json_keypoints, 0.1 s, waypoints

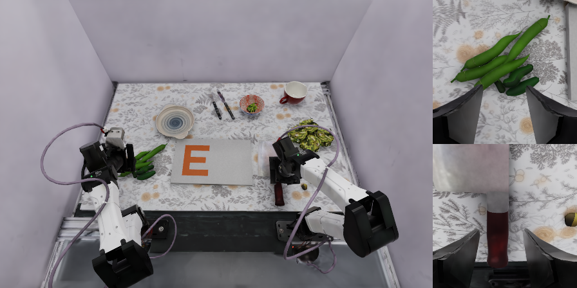R 182 -232 47, 31 -1 -95, 0 -100 1, 54. L 224 361 142, 79 -2 -62, -2 -100 0, 55. Camera -198 2 934, 53 2 -85, 2 -100 -2
{"right": {"points": [144.5, -231.1, 161.0, 182.0, -195.6, 46.6, 182.0, -269.4, 47.5]}, "left": {"points": [129.4, 363.4, 216.1, 223.1, 324.1, 142.2, 224.4, 398.8, 141.8]}}

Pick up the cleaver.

{"right": {"points": [146.1, -228.7, 135.5, 184.1, -191.7, 21.7, 185.0, -265.6, 21.9]}, "left": {"points": [153.1, 375.2, 191.1, 241.5, 327.6, 120.9, 252.9, 375.2, 120.1]}}
